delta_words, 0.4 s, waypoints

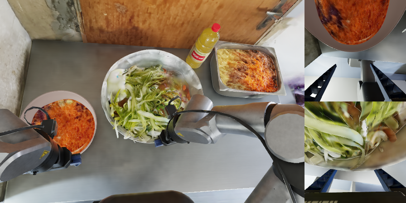R 206 784 140, 1 100 -4, 96 0 28, 101. L -181 699 35, 2 99 -10, 98 0 19, 100. Camera 876, 15 92 36, 99 -16 0

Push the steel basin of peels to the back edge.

R left 8 up 1 away 27 tipaway 1 close 1 L near 1 tipaway 0 open 1
